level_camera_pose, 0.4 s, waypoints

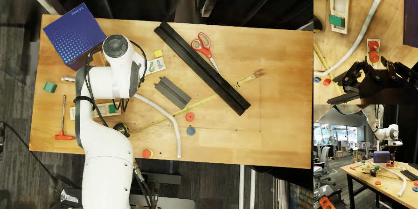R -107 970 201, 0 100 0, -30 0 95, 51. Camera 1023, 0 100 7, 100 0 0
R473743300500600500470500595051

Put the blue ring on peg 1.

R480734294500600500469500595054
